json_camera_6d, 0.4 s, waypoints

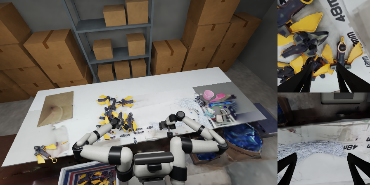R 248 327 1077, 5 64 76, -100 7 0, 89. L -201 314 1156, -15 51 85, -48 71 -52, 42. Camera 1234, -2 -63 -77
{"right": {"position": [0.248, 0.327, 1.077], "rotation": [0.052, 0.763, -0.645, -0.997, 0.071, 0.004], "gripper": 0.089}, "left": {"position": [-0.201, 0.314, 1.156], "rotation": [0.864, 0.485, -0.135, -0.479, 0.711, -0.515], "gripper": 0.042}}

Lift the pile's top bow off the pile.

{"right": {"position": [0.249, 0.327, 1.077], "rotation": [0.047, 0.765, -0.643, -0.998, 0.069, 0.009], "gripper": 0.089}, "left": {"position": [-0.256, 0.266, 1.201], "rotation": [0.633, 0.759, -0.156, -0.743, 0.538, -0.397], "gripper": 0.043}}
